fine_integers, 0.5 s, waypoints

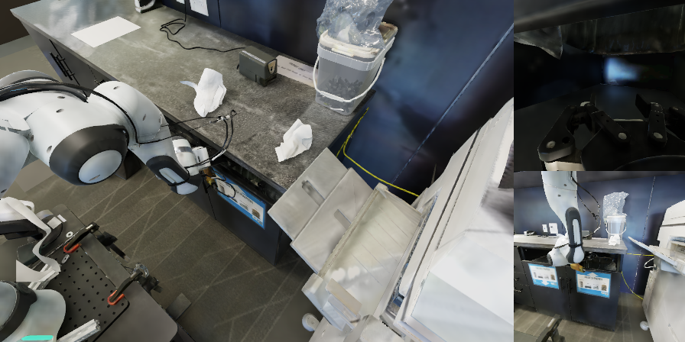R 770 4 -97, 90 -40 -17, 40 92 -3, 71. Camera 290 -459 636, 46 39 -80, 65 -76 0
77006,367,-9742,3356,17162,-3242,7085

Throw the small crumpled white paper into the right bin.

77106,1041,-11245,3071,17627,-2989,8858
